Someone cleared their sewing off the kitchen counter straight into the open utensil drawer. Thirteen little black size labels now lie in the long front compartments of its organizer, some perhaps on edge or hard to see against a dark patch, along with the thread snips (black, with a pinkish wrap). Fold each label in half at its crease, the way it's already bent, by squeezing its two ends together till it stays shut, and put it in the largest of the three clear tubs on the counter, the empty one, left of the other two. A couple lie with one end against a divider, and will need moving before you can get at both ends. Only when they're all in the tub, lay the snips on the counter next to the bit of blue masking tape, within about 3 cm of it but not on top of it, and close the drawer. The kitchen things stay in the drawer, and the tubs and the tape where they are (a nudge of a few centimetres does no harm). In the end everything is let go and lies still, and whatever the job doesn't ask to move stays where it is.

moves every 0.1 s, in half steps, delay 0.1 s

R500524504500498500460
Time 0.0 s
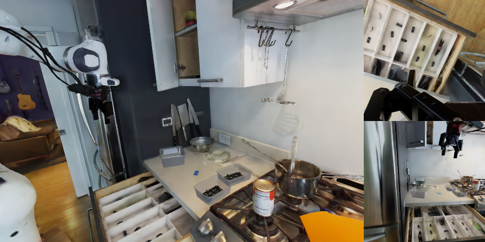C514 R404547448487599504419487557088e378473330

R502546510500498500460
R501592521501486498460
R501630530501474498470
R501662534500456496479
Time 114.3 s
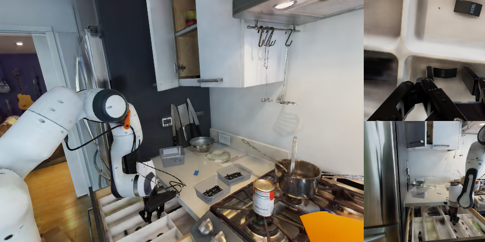C514 R451682438503600496422500437046e431517395

R500502500500500500460
R500502500500500500460
R500502500500500500468
R500502500500500500478
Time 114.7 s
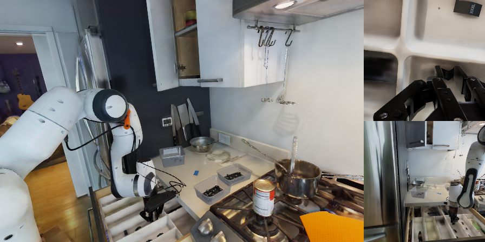C514 R451682438503600496422500437013e431517395

R500502500500500500487
R502502501500500500495
R502502501500500500495
R502502501500500500495
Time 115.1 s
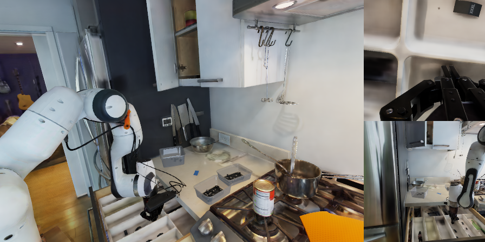C514 R451682438503600496422500437006e430516394

hold
R501480503
R502456505
R506412519
R507372530
R513344551502504501495
R518330564505506503495
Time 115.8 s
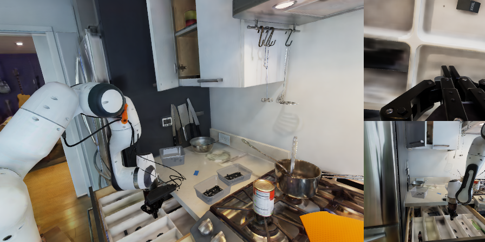C514 R453670443504600496421501438006e429509390

R521334579510510503495
R523344589513514502495
R527362604517520502495
R532374618519524503495
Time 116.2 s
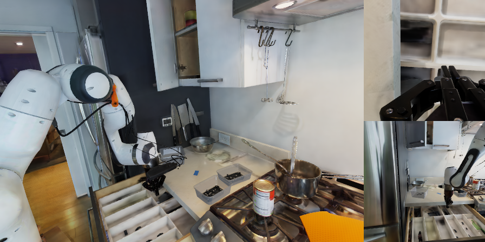C514 R457645456505600501417505445006e424497382

R535388633521530502495
R540398642523534502495
R543412653524536501495
R544422661523536502495
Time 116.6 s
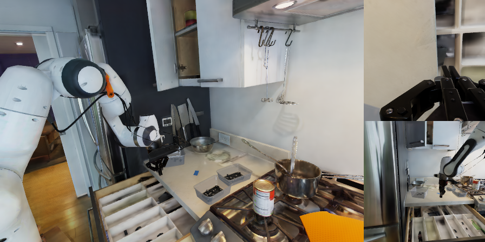C514 R462627475508599512410512459006e422494380

R545438673523536502495
R546456683522534504495
R552486690521530503495
R556512694516526503495
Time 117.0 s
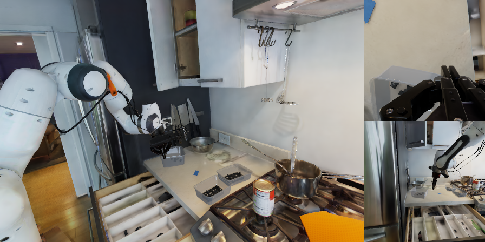C514 R467615497511597522404516476006e422500386

R555554683512520503495
R553586670510514503495
R543608635507508504495
R536618604505506503495
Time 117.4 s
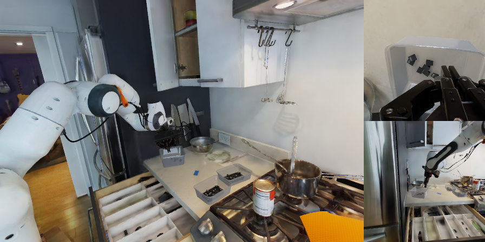C514 R472621518512596525403516483006e424516397

R529600572
R526576553
R522550537
R518534531
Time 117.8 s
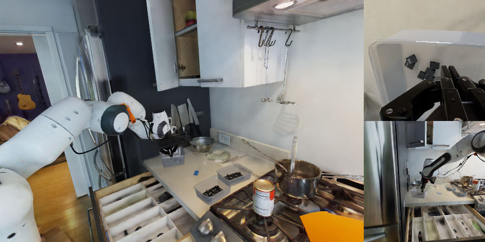C514 R474634525511596525402515485006e426530404

R515520523
R513514520
R512510517
R511510514
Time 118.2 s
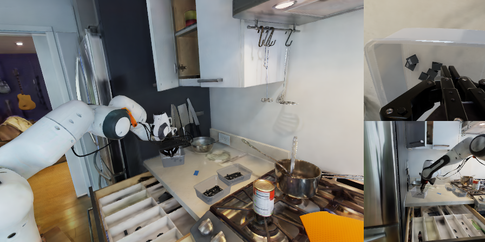C514 R474636526511596526402515485006e426533405

R511510514
R512512512
R510510512
R507506512
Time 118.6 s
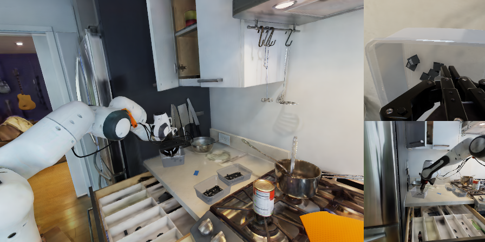C514 R475637527512596526402516485006e426535406

R505500509
R504496506
R501494503
R501494498
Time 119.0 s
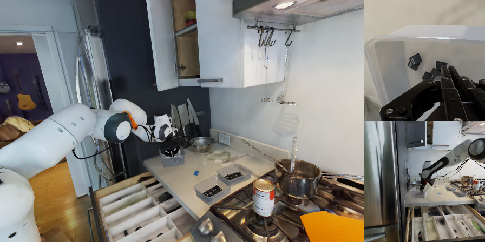C514 R476637528512596527402516486006e426537406

R499498497
R498500495
R498500495
R498500495
R498500495
R498500495
R497500496
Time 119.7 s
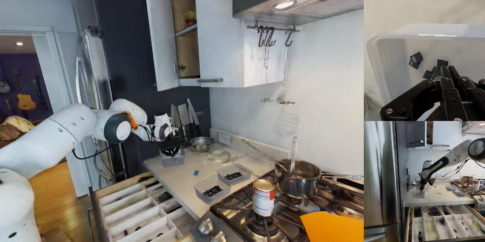C514 R476637528512596527402516486006e426537406

R497500496
R497500496498500499514
R497498496498500499511
R498474495500500500510
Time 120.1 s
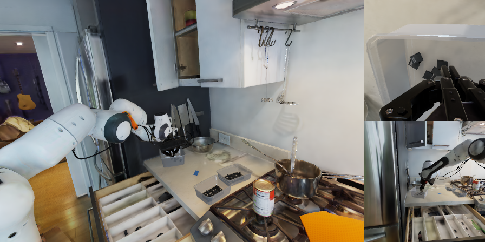C514 R476637528512596526402516486015e426537406

R497452492
R487416471
R477388447
R457392401496494500500
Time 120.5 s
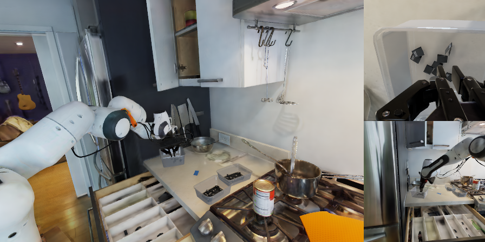C514 R475630528512595527403517485016e425529404

R441404362493490501500
R421444330490480502500
R406476309488472503500
R401510302485462504532
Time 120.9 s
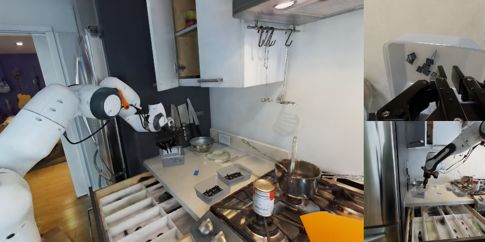C514 R469619510511597523404516478016e423510394

R401528302483456503532
R403542310483450503528
R407550321483448503519
R411560332484446501510
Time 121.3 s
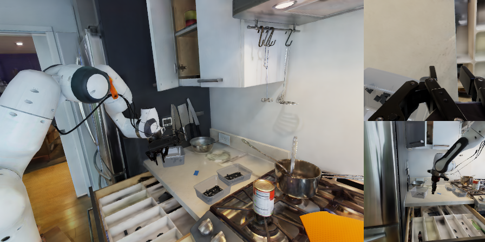C514 R456627483504599513411509455047e421497384

R417566342484446501500
R421574352487448500500
R426582359487452498500
R432592371492460498500
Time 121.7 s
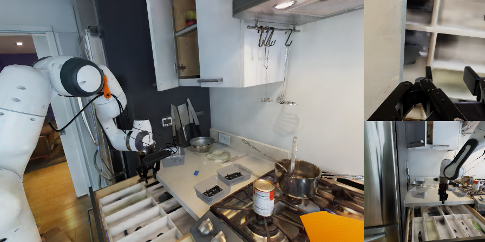C514 R445640459499600502425501434048e420493379

R435600377495466497500
R442614391499478497500
R443628403503486499500
R448636428504494500500
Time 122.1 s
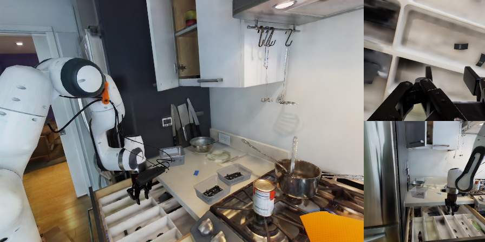C514 R437656438500600498435498424048e421496382

R452638448
R461622474
R470606492
R481578511
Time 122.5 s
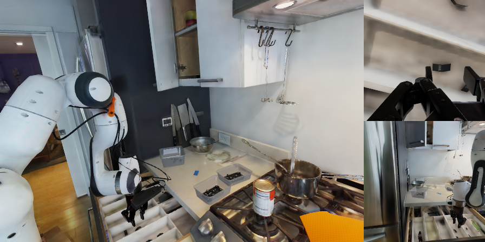C514 R432674428500600497435498424048e422506392

R489556523506498501500
R492538530506498501500
R492528530506500501500
R491518527506500501500
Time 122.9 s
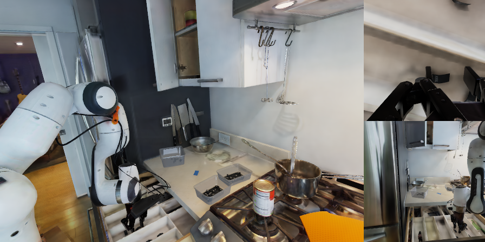C514 R432681427500600497436498423048e422512397

R490514526506500501500
R486510524506500501500
R486508524506500501500
R486508524506500501500
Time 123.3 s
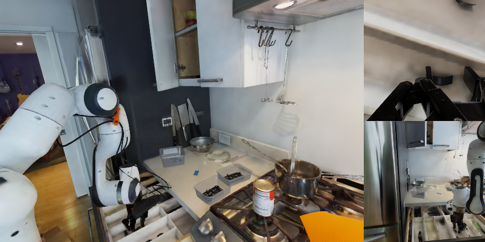C514 R432681428500600497436498423048e422513398

R487508522506500501500
R489508519
R492508512
R497504505
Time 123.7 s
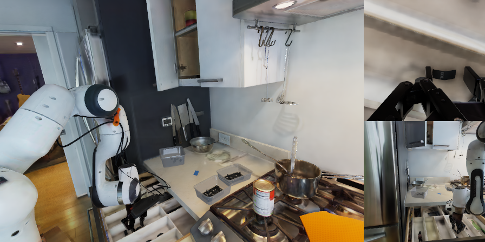C514 R430682430500600499436500423048e421514399

hold
hold
hold
hold
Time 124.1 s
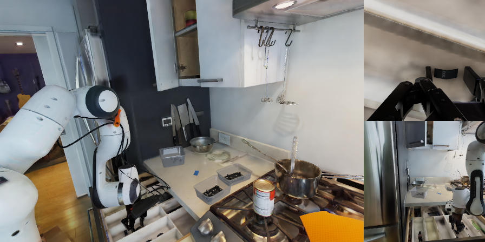C514 R431683430500600500436500423048e421515399

hold
hold
R498498499500500500460
R498498499500500500460
R498498499500500500460
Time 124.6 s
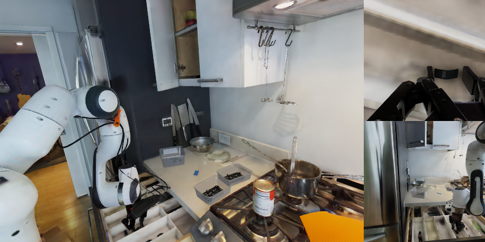C514 R431683431500600500436500423035e421515399

R498500499500500500466
R499500497500500500476
R499502497500500500485
R499502497500500500495
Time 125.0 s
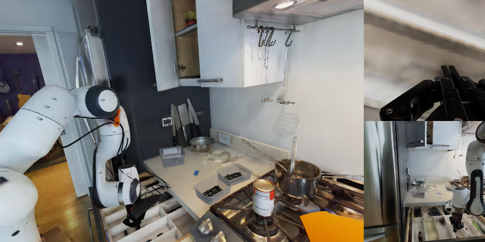C514 R431682431500600500436500423006e421515399

R499502497500500500495
R499502497500500500495
hold
R500478500
R501456503
R506412519
R514372531
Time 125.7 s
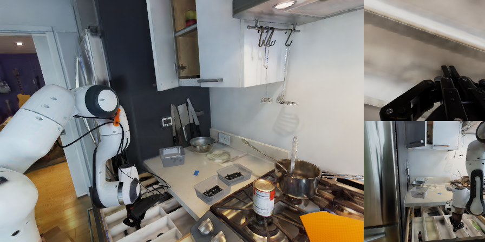C514 R431680432500600501436501423006e422512397

R528340552499502502495
R543324563500504500495
R554328576501510498495
R557340584503516499495
